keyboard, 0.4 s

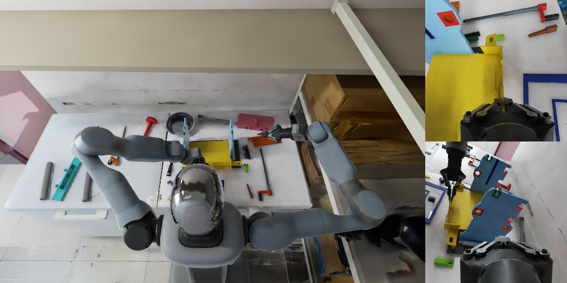R 233 936 678, -76 55 36, 10 -44 89, 0. L -28 1107 574, 52 84 16, 2 17 -98, 5. Camera 1177, -1 83 56, 100 1 0

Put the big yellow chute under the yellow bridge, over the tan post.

L> f3 w2 i1 x5
